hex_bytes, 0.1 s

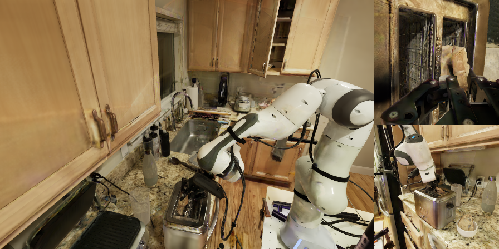R -14 646 582, -58 80 -13, -81 -57 14, 17. Camera 848, 0 43 90, 100 0 0

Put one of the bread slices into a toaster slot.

800800800800800800CC1
